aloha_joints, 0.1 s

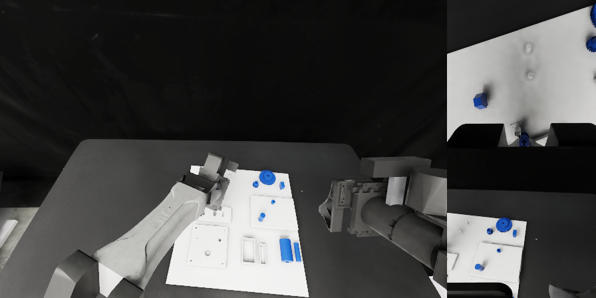R joints 0 71 71 -42 -1 -1, 333 -250 232, 75 1 -66, 2 -100 0, 73. L joints -26 126 97 -33 0 0, 442 29 28, 42 -21 -88, -44 -90 0, 10. Camera 187 33 632, 63 -6 -77, -5 -100 4
[-0.461, 2.196, 1.697, -0.583, -0.002, -0.007, 0.14, 0.000, 1.238, 1.245, -0.729, -0.014, -0.015, 0.99]

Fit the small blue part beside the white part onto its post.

[-0.450, 2.152, 1.701, -0.581, -0.011, 0.002, 0.00, 0.000, 1.238, 1.245, -0.729, -0.014, -0.015, 0.99]
